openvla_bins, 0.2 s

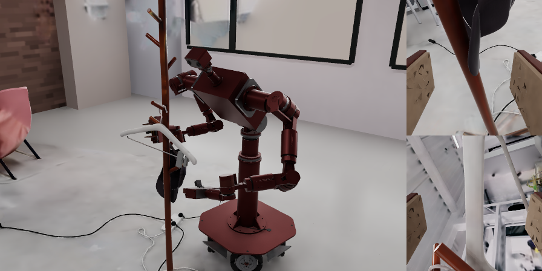R -292 -25 1896, -46 6 -89, 15 99 -2, 57. L -64 261 1743, -60 3 80, 80 3 60, 42. Base. Camera 1600, 0 -94 -34

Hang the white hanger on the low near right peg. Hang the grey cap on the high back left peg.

120 129 105 128 128 128 193 110 136 143 111 142 118 141 128 128 128
